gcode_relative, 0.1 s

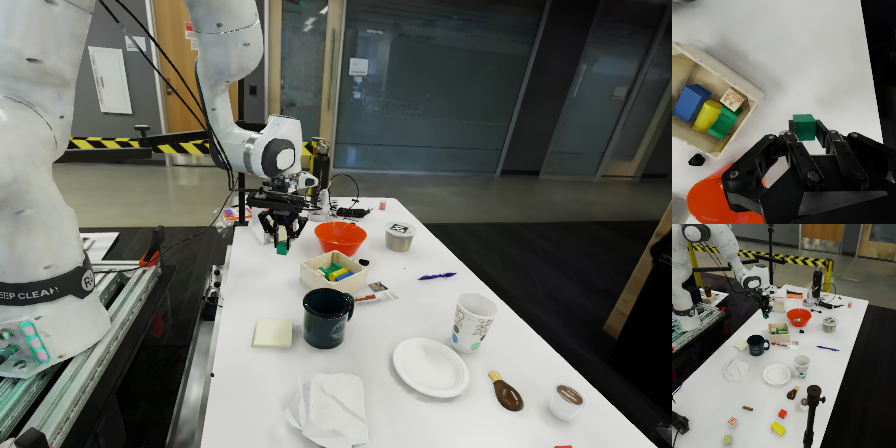R 379 320 92, 2 2 -100, -95 33 -1, 29. Camera 355 -509 531, 18 90 -40, 98 -16 9

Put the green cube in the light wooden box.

G91 G1 X0.3 Y0.1 Z-0.4 A0.0 B0.0 C0.0 S0.0
